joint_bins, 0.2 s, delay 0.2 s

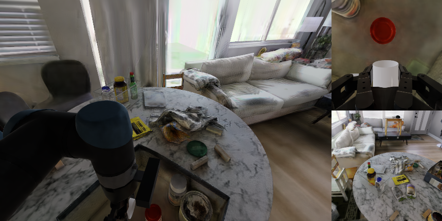R joints -242 -84 133 -139 -90 3, 305 -291 69, 0 0 -100, -91 -42 0, 40. Camera 213 -466 494, 69 46 -56, 57 -82 2

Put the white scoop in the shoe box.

128 135 131 117 128 128 0
